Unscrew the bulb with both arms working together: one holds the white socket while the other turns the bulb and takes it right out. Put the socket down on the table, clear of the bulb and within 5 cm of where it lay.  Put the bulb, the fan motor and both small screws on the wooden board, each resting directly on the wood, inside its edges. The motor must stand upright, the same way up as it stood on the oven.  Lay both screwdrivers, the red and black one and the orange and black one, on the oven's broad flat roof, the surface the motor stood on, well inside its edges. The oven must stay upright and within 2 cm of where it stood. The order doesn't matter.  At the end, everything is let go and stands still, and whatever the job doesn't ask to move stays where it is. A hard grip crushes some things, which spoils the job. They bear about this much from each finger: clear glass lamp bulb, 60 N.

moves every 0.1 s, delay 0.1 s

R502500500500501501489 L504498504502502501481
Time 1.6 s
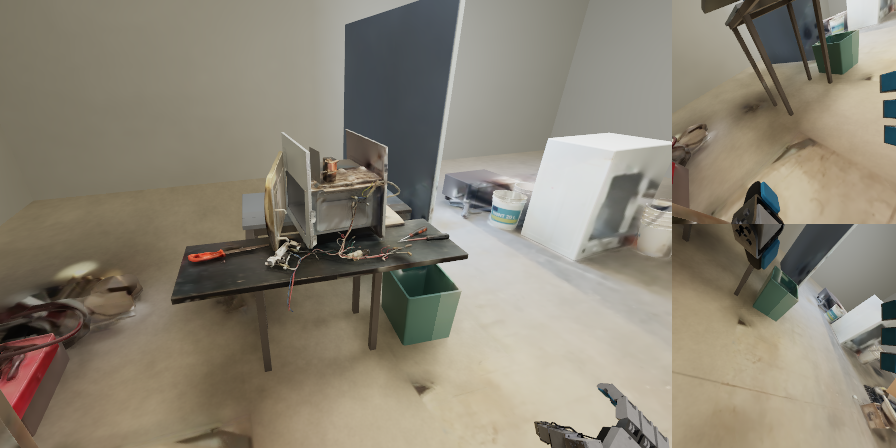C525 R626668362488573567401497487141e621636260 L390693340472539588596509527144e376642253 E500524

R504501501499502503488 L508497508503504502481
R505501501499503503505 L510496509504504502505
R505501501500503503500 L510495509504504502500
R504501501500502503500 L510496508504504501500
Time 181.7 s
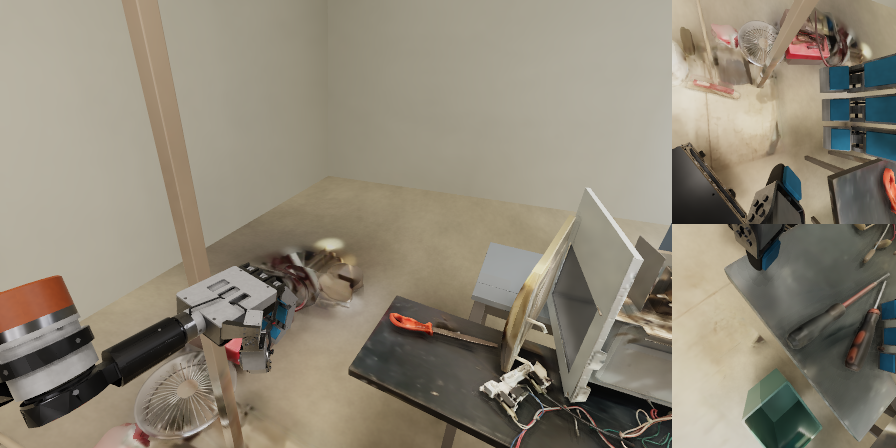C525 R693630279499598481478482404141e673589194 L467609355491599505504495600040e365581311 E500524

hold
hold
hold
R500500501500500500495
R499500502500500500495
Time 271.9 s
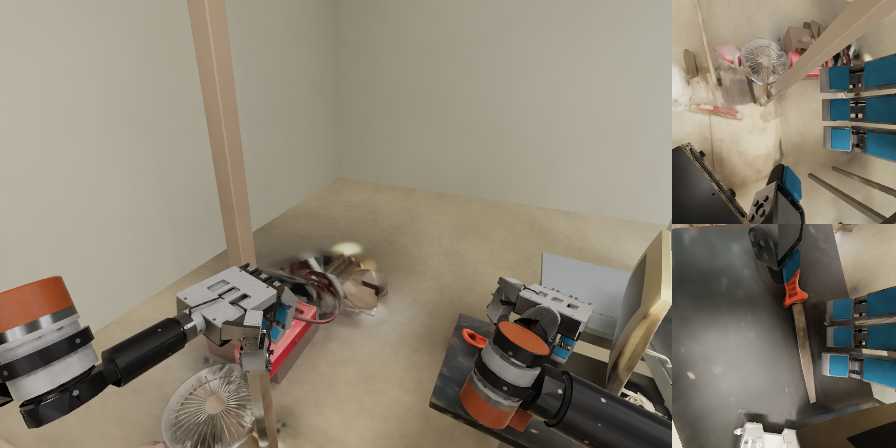C525 R592629372482598492403481485049e607612295 L466614351491599505504495600040e364585306 E500524

R489496493502497498500
R488497492501496498500
R489497492501496498500
R489497492502497498500e493506495
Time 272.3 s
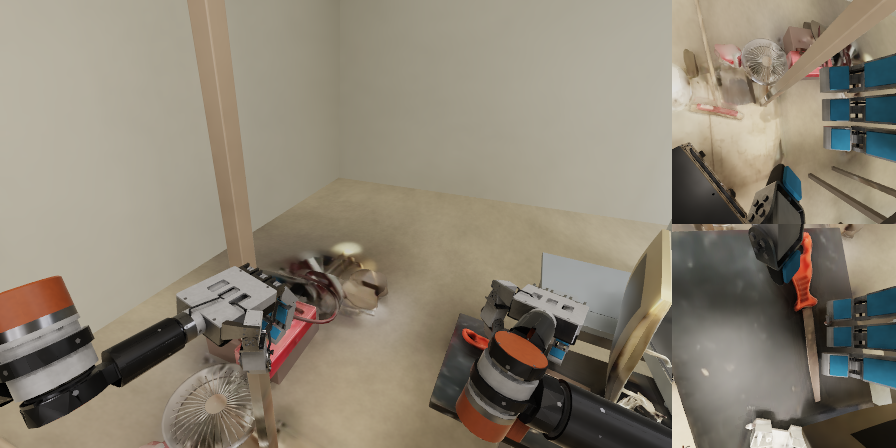C525 R587627369485599494403484480049e606613294 L466614351491599505504495600040e364585306 E500524

R489497492501497498500e493505495
R490498494501497499500
R490497494502497499500
R489498492501497498500
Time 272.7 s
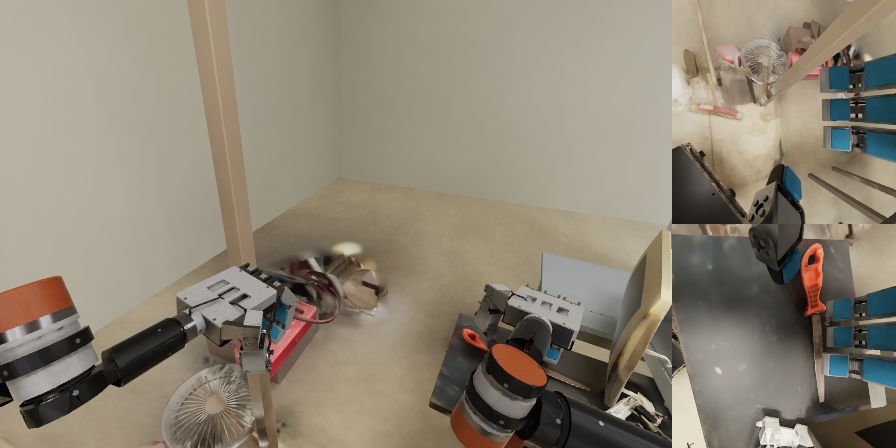C525 R583626366488599495404487475049e604614293 L466614351491599505504495600040e364585306 E500524

R489498492501497498500
R489498492502497499500
R488498492502497498500
R488498492501497498500
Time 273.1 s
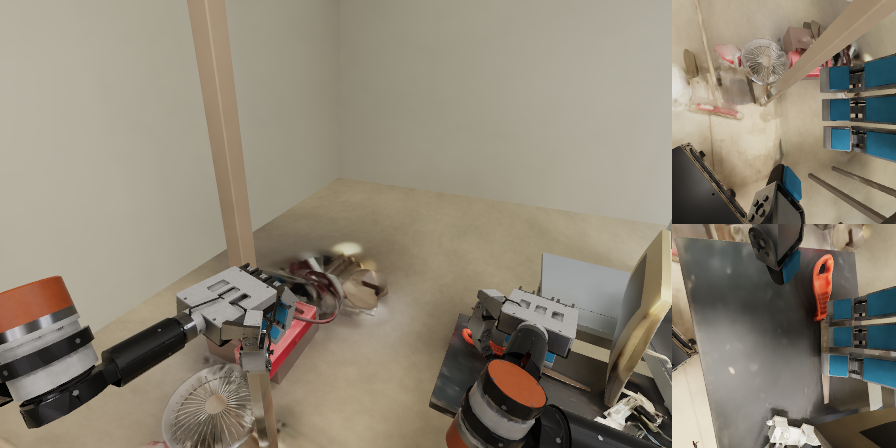C525 R578625362491600497405490471049e602616292 L466614351491599505504495600040e364585306 E500524

R489498492501497499500
R490498492501496498500
R489498492502496498500
R488499492502497499500
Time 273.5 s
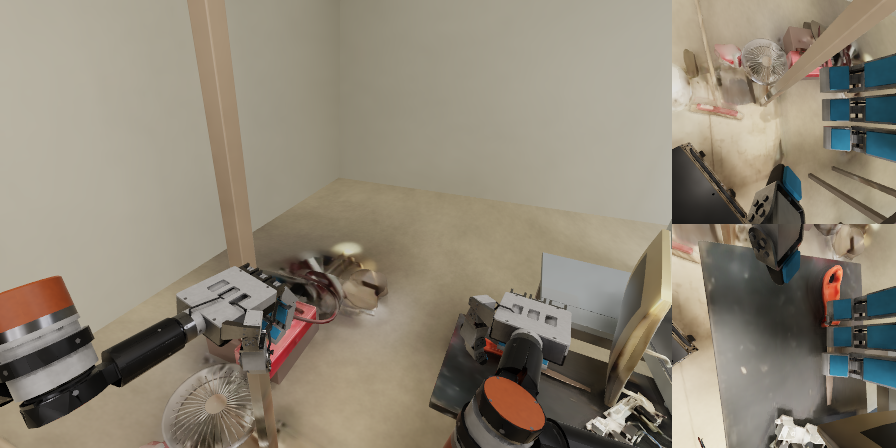C525 R574625359494600498406493466049e600616291 L466614351491599505504495600040e364585306 E500524

R489499491501497498500
R489499491502496498500
R488499492502496498500
R489499492501497498500
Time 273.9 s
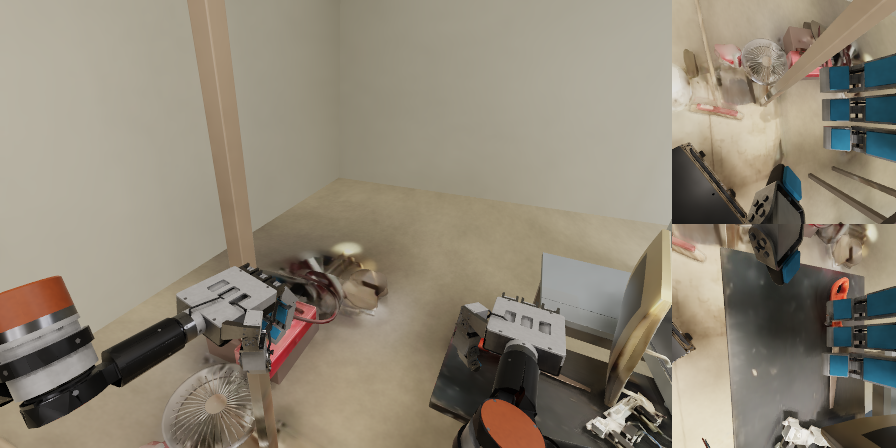C525 R568624355496600501408497461049e599617289 L466614351491599505504495600040e364585306 E500524

R490499492502497499500
R489499492502497499500
R489500491501496498500
R489500491502496498500
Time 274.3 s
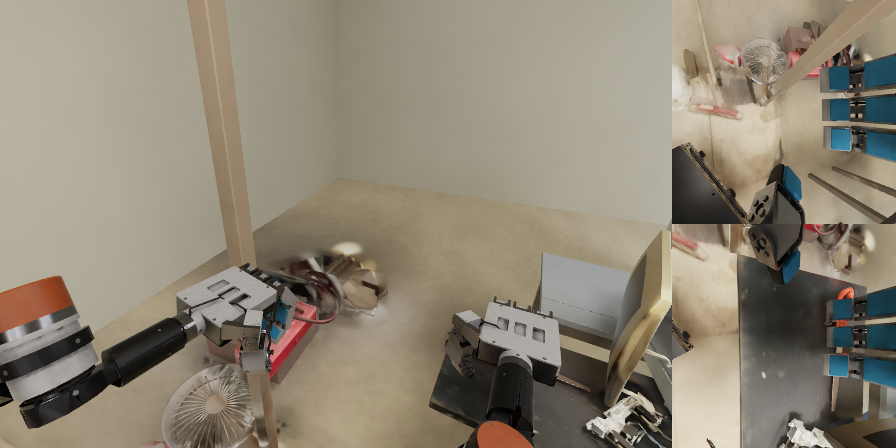C525 R564624352499600503410500456049e597618288 L466614351491599505504495600040e364585306 E500524

R489499491502497499500
R489499492501497499500
R490500493501497498500
R494500495501498499500
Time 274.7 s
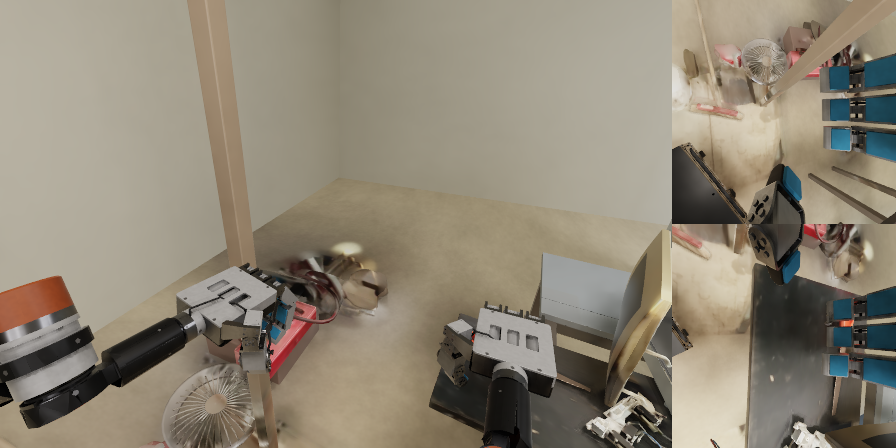C525 R559623349501600506412503452049e595619287 L466614351491599505504495600040e364585306 E500524

R495500495501498499500
R494500495502497499500
R493500495502497499500
R494500495
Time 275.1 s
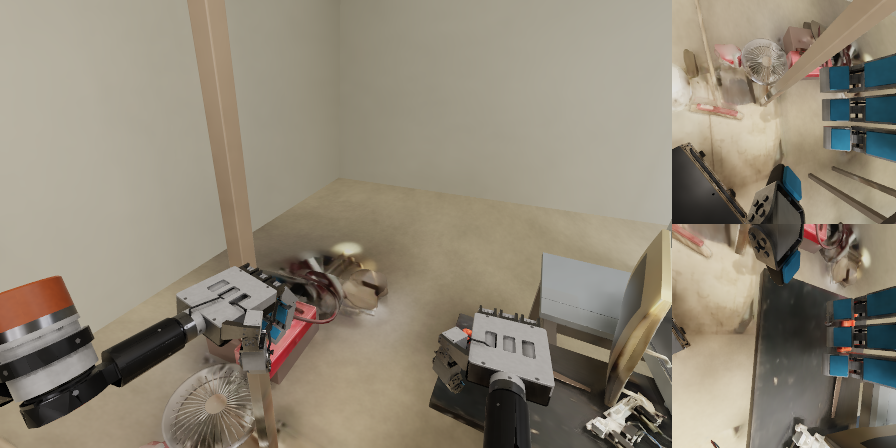C525 R557624346502600508414506449049e595620286 L466614351491599505504495600040e364585306 E500524

R495500495500499499500
R495500496501498499500
R495500497
R496500497
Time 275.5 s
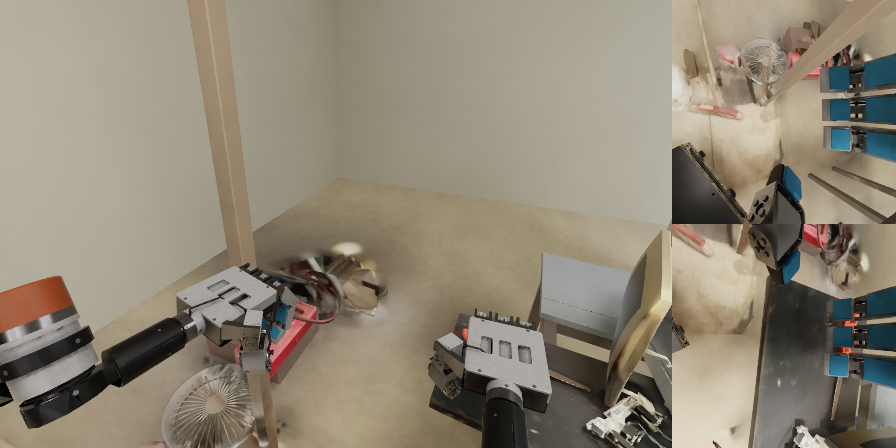C525 R554624345503600509415508447049e594620286 L466614351491599505504495600040e364585306 E500524

R497500497501499500500
R497500497501498499500
R497500497
R497500498
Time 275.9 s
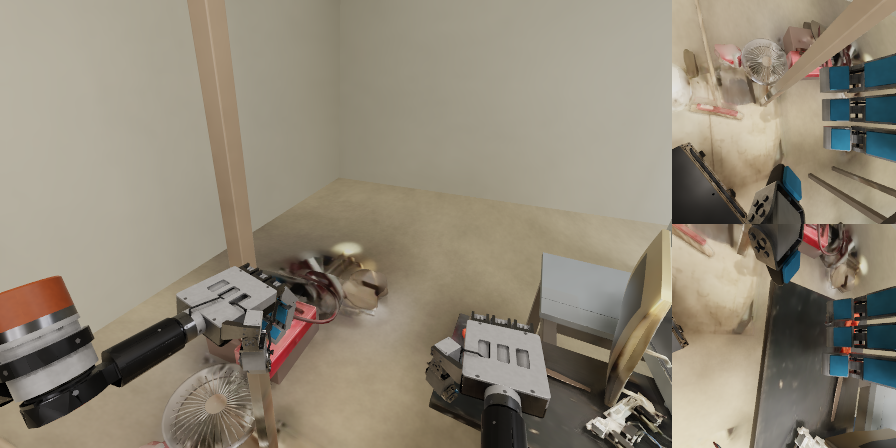C525 R553624343504599510416509446049e593621285 L466614351491599505504495600040e364585306 E500524

R498500498
R498500498501499500500
R498500499
R499500499
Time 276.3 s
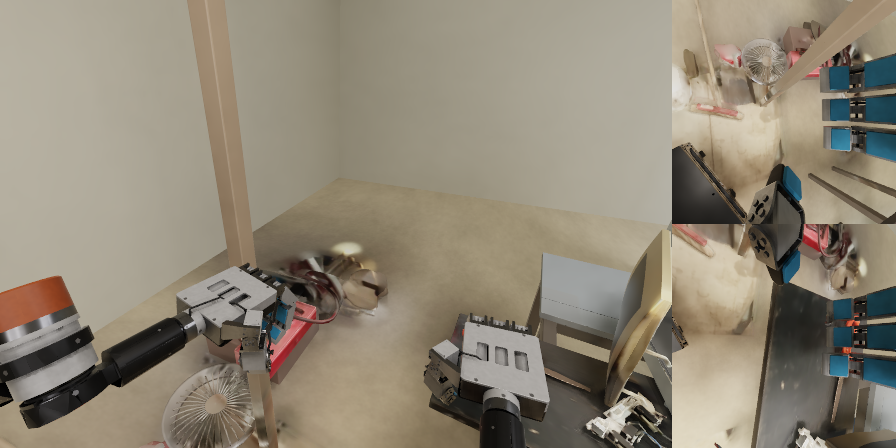C525 R552624343504599511417509445049e593621285 L466614351491599505504495600040e364585306 E500524

R498499498500499500500
R498499498
R498500499
R498500499500499499500
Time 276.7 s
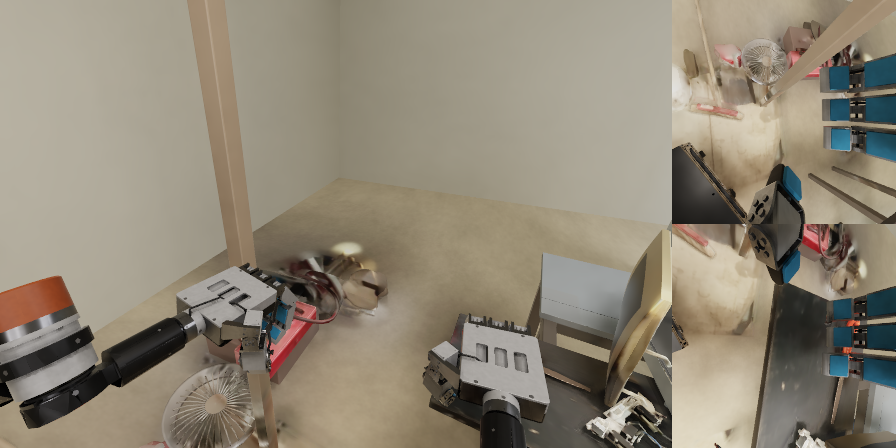C525 R551624342504599511417509444049e593621285 L466614351491599505504495600040e364585306 E500524

R498500498
R498500498
R498500498501499500500
hold
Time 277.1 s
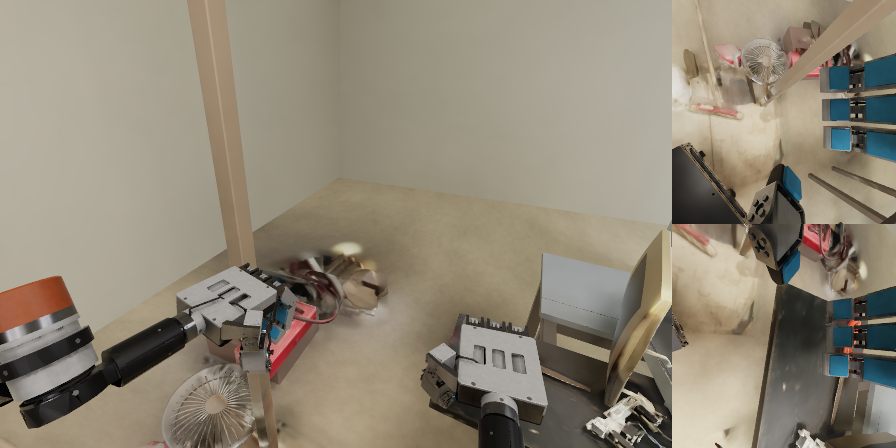C525 R550624341504599511418510443049e592621285 L466614351491599505504495600040e364585306 E500524

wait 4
B499495499
B497491498
B495487498
B493483498
B492481498
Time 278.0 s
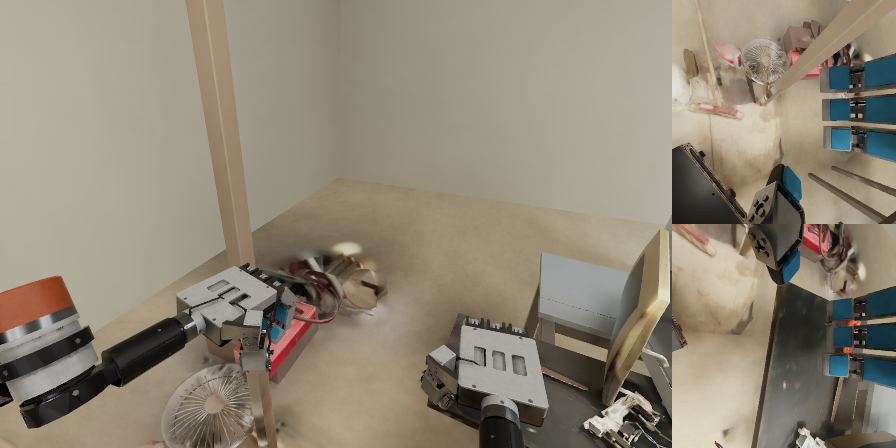C526 R556620343504599512418510443049e598617286 L471610353491599505504495600040e370581308 E500524

B492480498
B491480498
B491480498
B491480498
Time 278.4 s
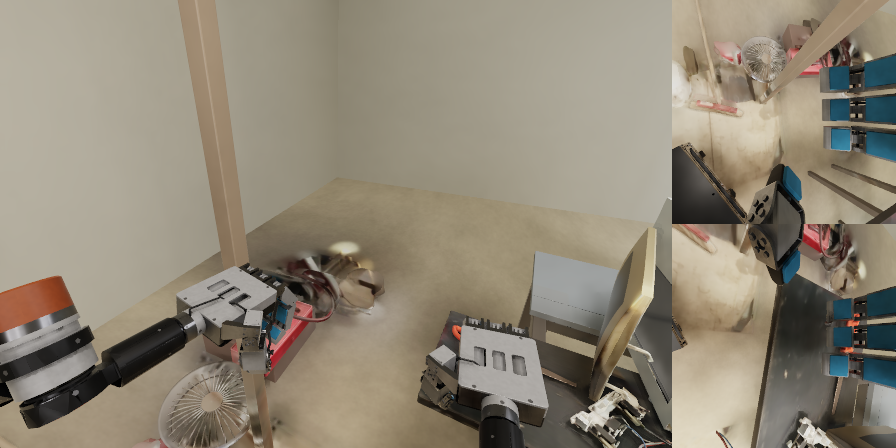C526 R553623344504599512419510442049e595620288 L468612353491599505503495600040e367584308 E500524

B491480498
B492480497
B492480497
B492480497
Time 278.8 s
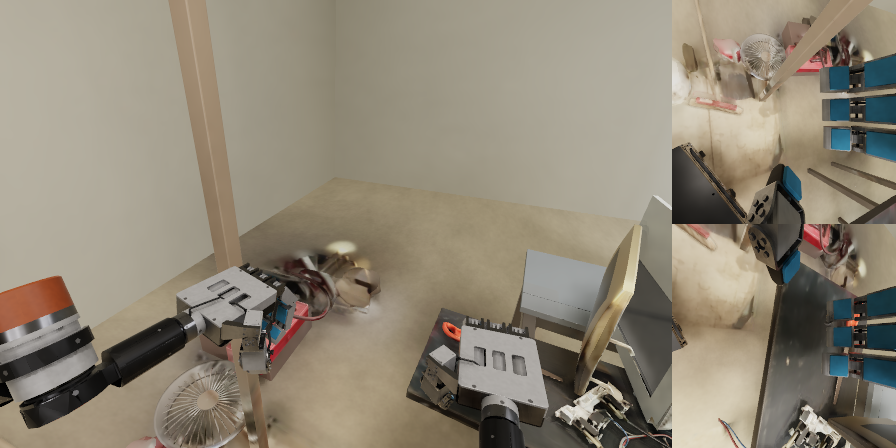C525 R555618346504599512419510443049e597616289 L470608355491599505503495600040e369580309 E500524

B491480497
B491480498
B491480498
B491481497
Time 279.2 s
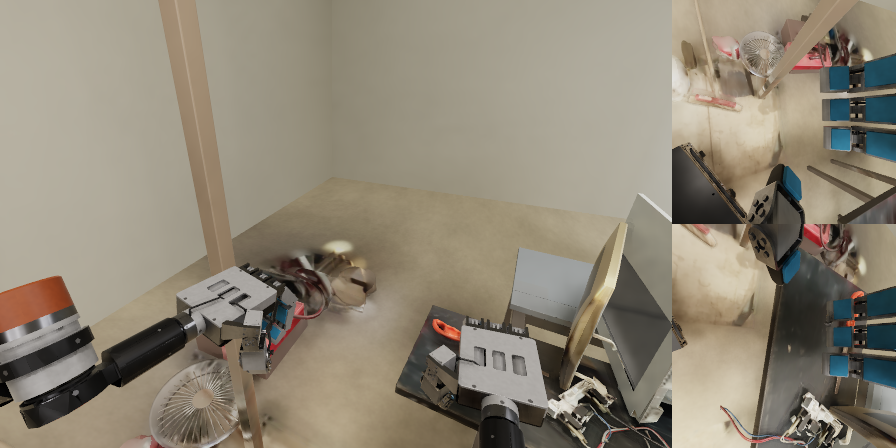C525 R554621344504599512419510443049e596618288 L469611353491599505503495600040e368582308 E500524

B491481497
B492481497
B492480497
B492480498
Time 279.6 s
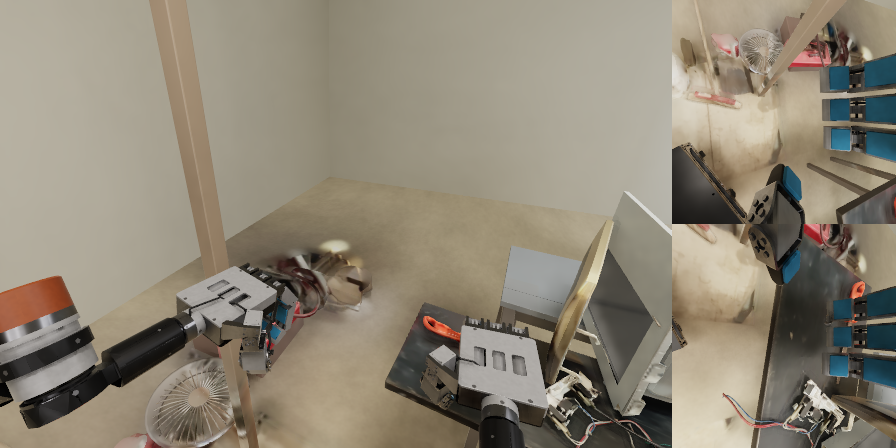C525 R554623344504599512418510443049e596621288 L470613354491599505504495600040e368584309 E500524

B491480498
B491480498
B491480497
B491480497
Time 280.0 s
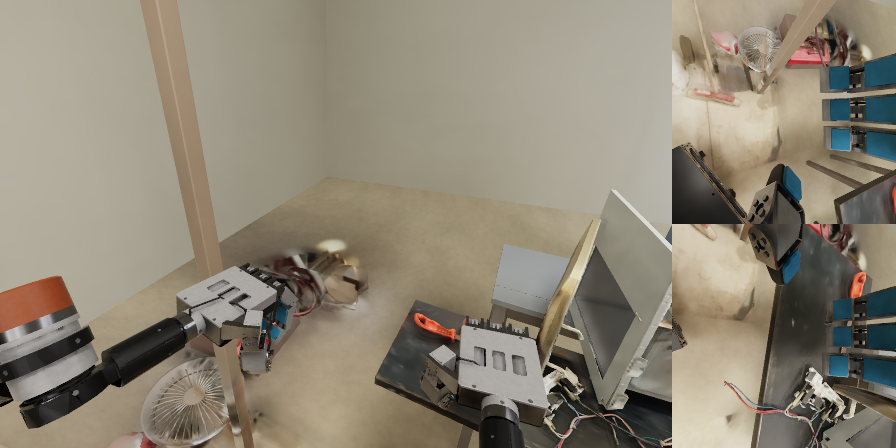C525 R554623345504599512418510443049e596620289 L469613355491599505504495600040e368584310 E500524

B492480497
B492480497
B492480498
B491480498
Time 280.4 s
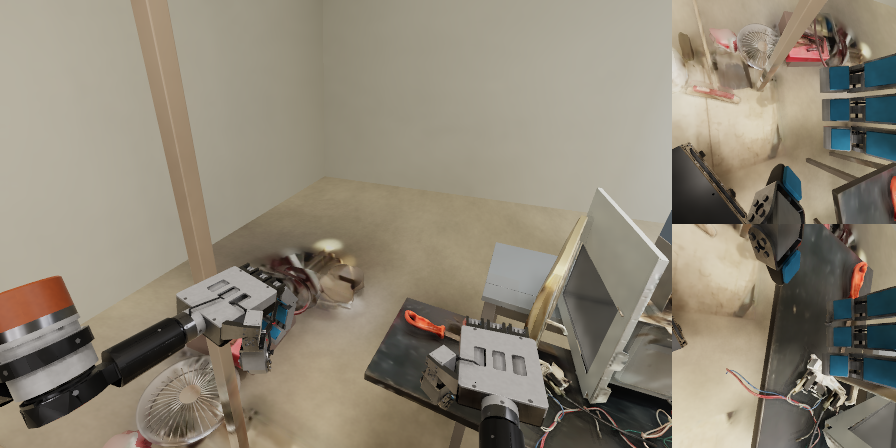C525 R554623343504599512418510443049e597620287 L470613353491599505504495600040e369584308 E500524

B491480497
B491480497
B491480497
B492481497
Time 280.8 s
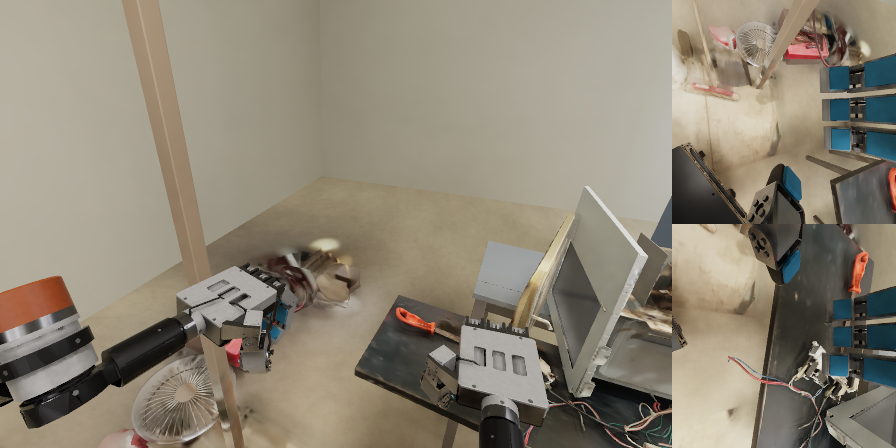C525 R554627348504599512419510443049e596624292 L469616357491599505503495600040e368588312 E500524

B492481497
B492481498
B491480498
B491480498
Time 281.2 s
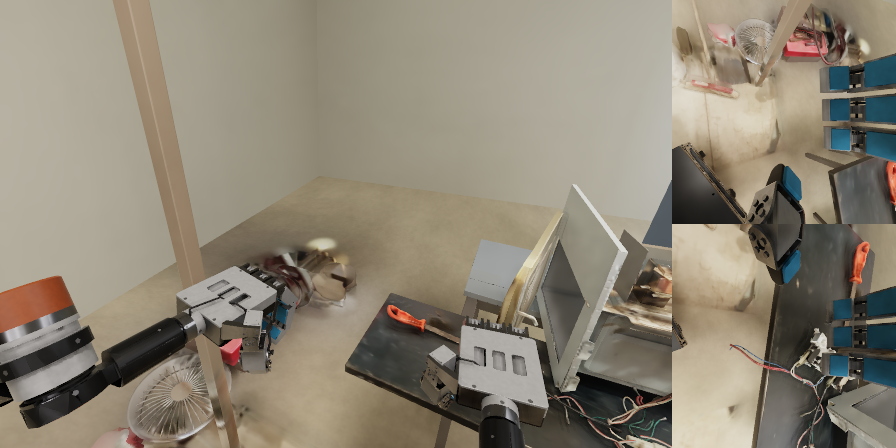C526 R556621345504599512418510443049e598618289 L471611355491599505504495600040e370582310 E500524

B491480498
B491480497
B492480497
B492480497
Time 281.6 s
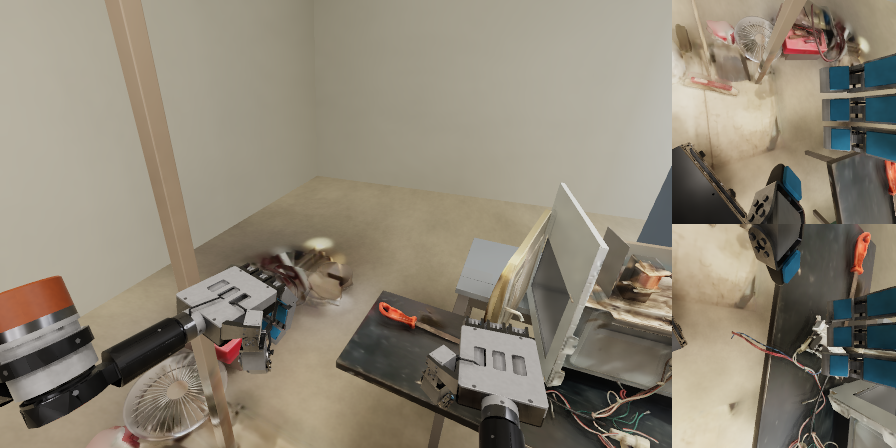C526 R553621345504599512418510443049e596619288 L469611354491599505504495600040e367583309 E500524

B492480497
B491480497
B491480498
B491480498
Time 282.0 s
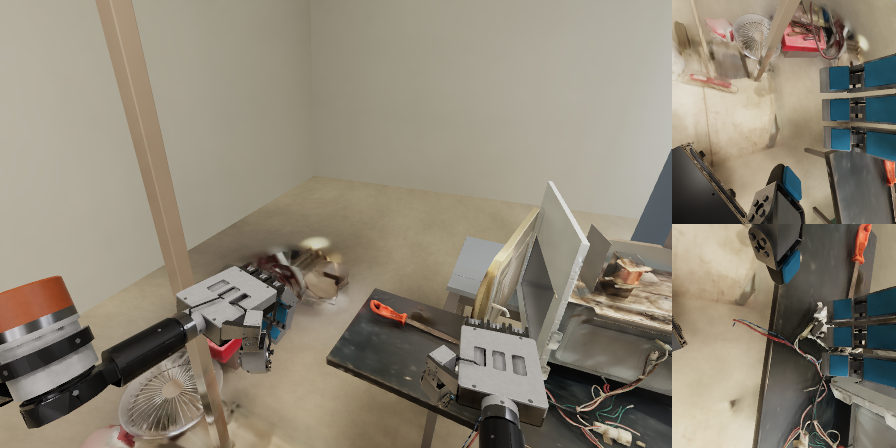C525 R554622344504599512418510444049e596619287 L470612354491599505505495600040e368583311 E500524

B491480498
B492480497
B492480497
B492481497
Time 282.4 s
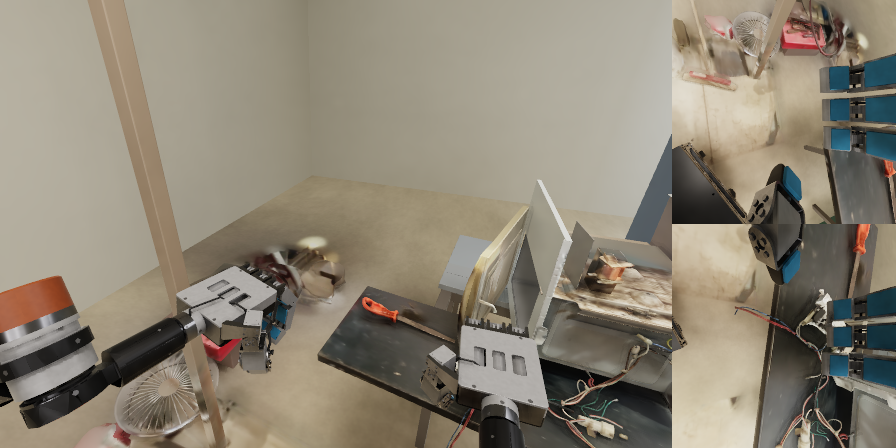C526 R551626347504599512418510443049e593623290 L467616357491599505504495600040e365587312 E500524

B491481497
B491481497
B491480498
B491480498
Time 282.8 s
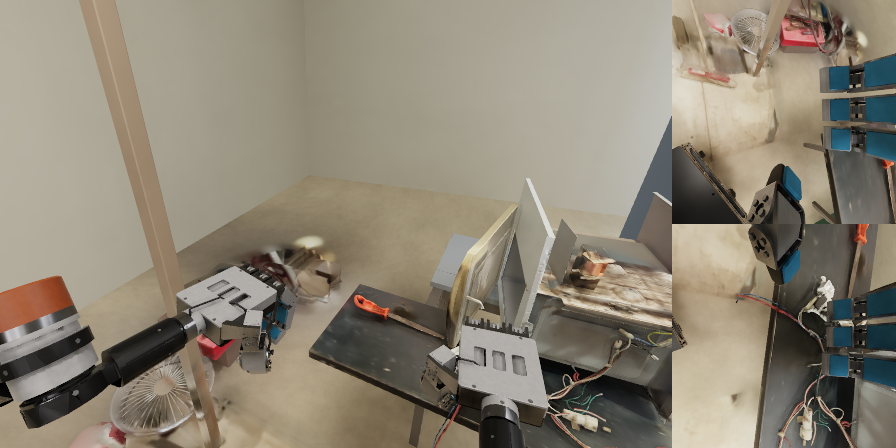C526 R555622347504599512419510443049e598619291 L470612356491599505503495600040e369583311 E500524

B492480497
B492480497
B492480497
B492480497
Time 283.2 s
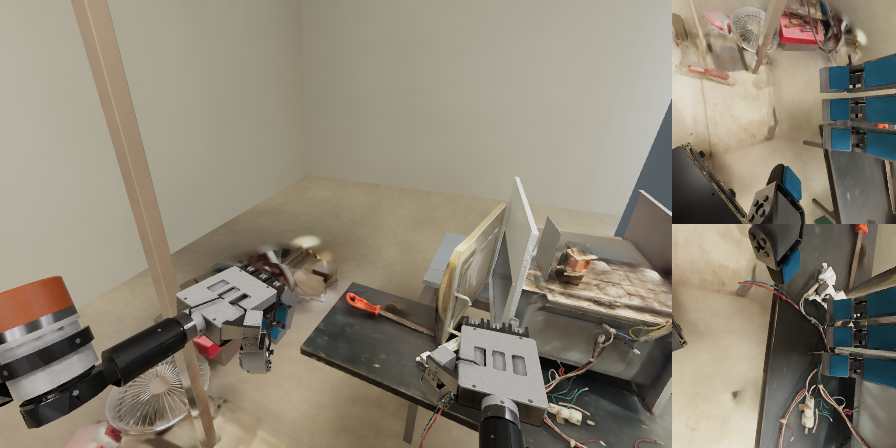C526 R554623344504599512418510444049e596621288 L470613354491599505504495600040e368585310 E500524

B491480498
B491480498
B491480498
B491480497
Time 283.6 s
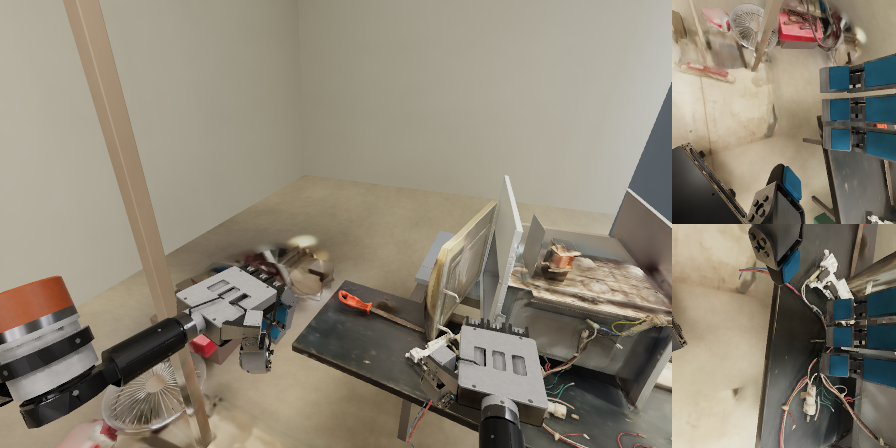C525 R552622344504599512418510443049e594619288 L467612354491599505504495600040e366583309 E500524

B492480497
B492480497
B492480497
B492481497
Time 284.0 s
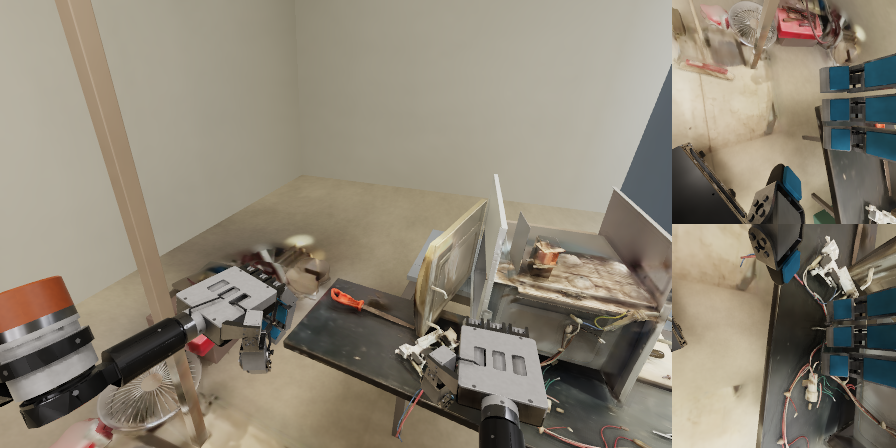C525 R553622348504599512419510442049e595619291 L468612357491599505503495600040e367583311 E500524

B491481498
B491481498
B491480498
B491480497
